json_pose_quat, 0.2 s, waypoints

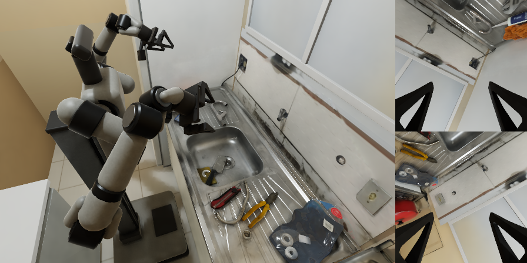R 301 -247 476, 75 9 -65, 29 85 44, 89. L 276 256 481, 79 -1 -62, -32 85 -43, 89. Camera 127 -670 854, 22 68 -70, 95 -30 0
{"right": {"position": [0.301, -0.247, 0.476], "rotation": [0.388, 0.230, 0.880, 0.151], "gripper": 0.089}, "left": {"position": [0.276, 0.256, 0.481], "rotation": [0.418, -0.247, 0.865, -0.127], "gripper": 0.089}}

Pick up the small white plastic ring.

{"right": {"position": [0.319, -0.250, 0.482], "rotation": [0.373, 0.244, 0.877, 0.180]}}
